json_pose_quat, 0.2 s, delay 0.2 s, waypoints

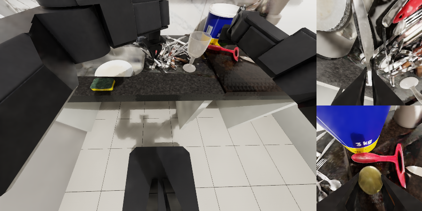R 795 -373 93, 63 -23 -74, -34 -94 1, 44. L 696 39 58, 4 2 -100, 51 -86 0, 12. Base. Camera 215 25 357, 50 -2 -87, -1 -100 1
{"right": {"position": [0.795, -0.373, 0.093], "rotation": [0.066, 0.919, -0.159, 0.354], "gripper": 0.044}, "left": {"position": [0.696, 0.039, 0.058], "rotation": [0.005, -0.963, -0.267, -0.021], "gripper": 0.012}, "base": [0.000, 0.000, 0.000]}

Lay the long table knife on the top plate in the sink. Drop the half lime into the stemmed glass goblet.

{"right": {"rotation": [0.065, 0.920, -0.154, 0.355], "gripper": 0.040}, "left": {"position": [0.697, 0.039, 0.061], "rotation": [0.005, -0.962, -0.273, -0.023], "gripper": 0.007}}
